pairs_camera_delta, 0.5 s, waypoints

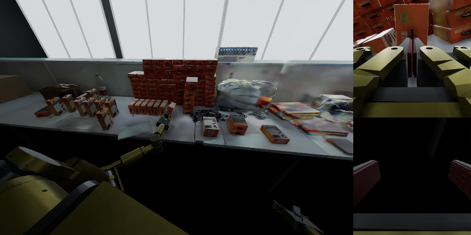R 634 528 664, 33 20 92, 90 24 -38, 83. L -68 -33 979, 18 -48 86, 94 35 0, 1. Base. Head 25 33. Camera 587, -1 -84 -55

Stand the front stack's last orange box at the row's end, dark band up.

L: position x=-7 y=-9 z=+20 rotation rx=-0.8 ry=+3.3 rz=-8.7 grip=-1 | head pan=-0.1 tilt=+0.0
